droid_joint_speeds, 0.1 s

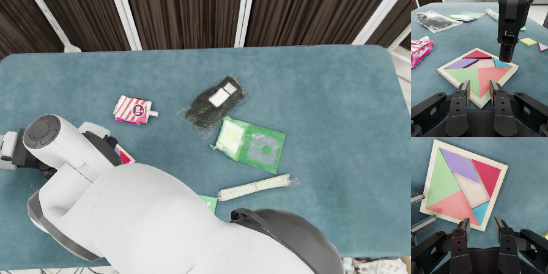R joints 43 42 11 -96 -11 138 30, 407 291 49, 0 0 -100, -28 -96 0, 36. L joints 75 52 -37 -115 -23 117 97, 453 380 27, 9 -89 -45, -100 -10 0, 29. Camera 241 -13 833, 37 4 -93, 10 -100 0

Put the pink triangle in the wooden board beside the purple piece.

[-0.14, -0.14, 0.15, -0.23, -0.12, 0.06, -0.60, 0.58, 0.00, 0.00, 0.00, 0.00, 0.00, 0.00, 0.00, 0.65]
